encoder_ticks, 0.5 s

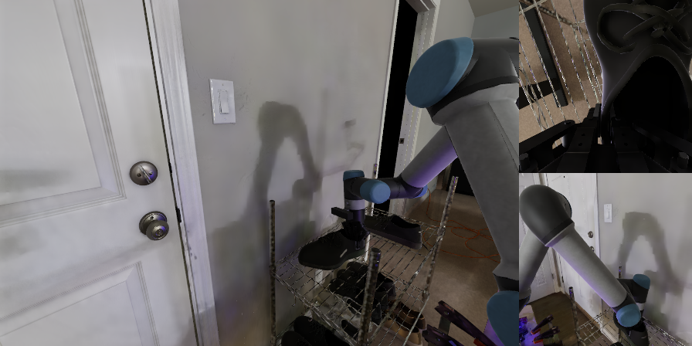R joints -211 -57 111 -136 -92 -106, 511 -165 -42, -15 4 -99, 95 -26 -16, 8. Camera 154 553 466, 79 -55 -26, -58 -81 -4
-354,1402,3313,502,997,843,8

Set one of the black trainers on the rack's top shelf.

-295,1418,3293,495,963,634,0
